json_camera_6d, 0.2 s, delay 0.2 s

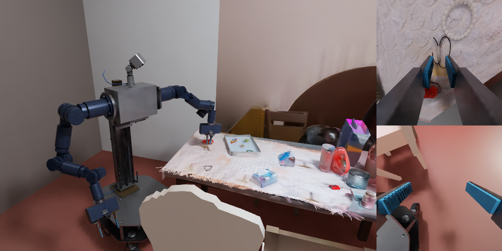R -424 566 1333, 32 95 0, -70 23 -68, 92. L 158 135 1924, -7 92 39, -96 4 -27, 20. Base. Head 46 52. Camera 847, 0 -94 -34
{"right": {"position": [-0.424, 0.566, 1.333], "rotation": [0.640, -0.217, -0.737, -0.699, 0.235, -0.676], "gripper": 0.092}, "left": {"position": [0.158, 0.135, 1.924], "rotation": [0.258, 0.392, -0.883, -0.963, 0.036, -0.265], "gripper": 0.020}, "base": [0.000, 0.000, 0.000], "head": [0.800, 0.899]}

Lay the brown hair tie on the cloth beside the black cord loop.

{"right": {"position": [-0.424, 0.566, 1.333], "rotation": [0.640, -0.217, -0.737, -0.699, 0.235, -0.676], "gripper": 0.092}, "left": {"position": [0.162, 0.155, 1.926], "rotation": [0.246, 0.389, -0.888, -0.967, 0.034, -0.253], "gripper": 0.019}, "base": [0.000, 0.000, 0.001], "head": [0.799, 0.899]}
